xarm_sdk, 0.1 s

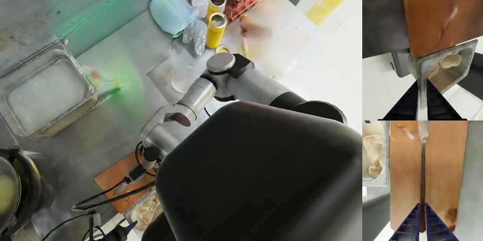R 205 98 44, -1 38 -92, 100 1 -1, 12. L 82 299 -6, -7 -59 -80, -3 -80 60, 14. Camera 138 6 784, 16 -14 -98, -67 -75 0
right.set_servo_cartesian([205.3, 97.8, 44.0, -179.7, -22.4, 90.2])
right.set_gripper_position(98)
left.set_servo_cartesian([81.8, 298.8, -5.6, 143.3, 2.2, -4.0])
left.set_gripper_position(118)

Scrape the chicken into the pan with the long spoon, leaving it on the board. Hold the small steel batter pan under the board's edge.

right.set_servo_cartesian([210.3, 100.8, 30.1, -180.4, -22.6, 89.9])
right.set_gripper_position(0)
left.set_servo_cartesian([70.2, 298.8, 5.5, 143.3, 2.4, -4.0])
left.set_gripper_position(0)
